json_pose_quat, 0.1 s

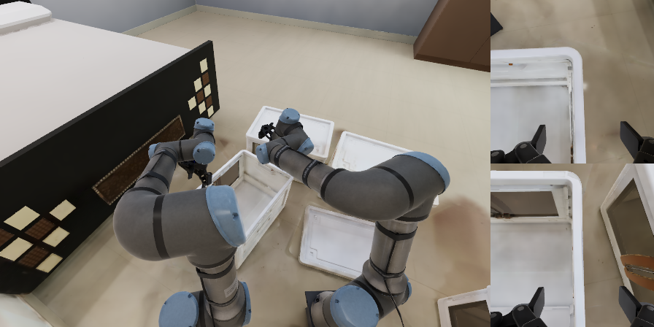R 662 -83 336, 16 16 -97, 76 -64 2, 87. L 506 278 340, -22 24 -95, 65 76 5, 87. Camera -65 66 1138, 65 -2 -76, -3 -100 0
{"right": {"position": [0.662, -0.083, 0.336], "rotation": [0.039, -0.900, -0.420, -0.108], "gripper": 0.087}, "left": {"position": [0.506, 0.278, 0.340], "rotation": [0.145, -0.336, -0.927, -0.078], "gripper": 0.087}}

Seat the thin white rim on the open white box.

{"right": {"position": [0.662, -0.084, 0.358], "rotation": [0.040, -0.900, -0.420, -0.106], "gripper": 0.088}, "left": {"position": [0.507, 0.278, 0.363], "rotation": [0.144, -0.336, -0.927, -0.078], "gripper": 0.088}}
